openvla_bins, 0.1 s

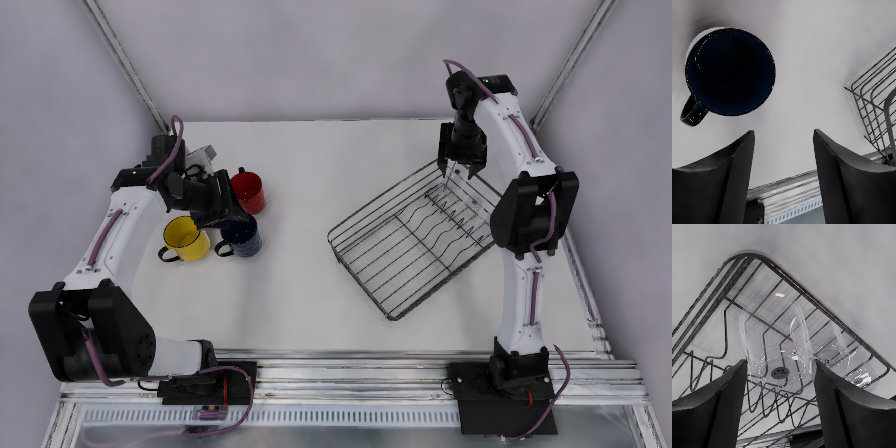R 290 -124 894, 15 32 94, 98 10 -19, 52. L -219 -11 809, 39 6 92, 89 -30 -35, 46. Camera 858, -3 -50 -86

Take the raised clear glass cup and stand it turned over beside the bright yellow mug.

127 126 120 131 120 131 33 133 128 124 129 138 122 135
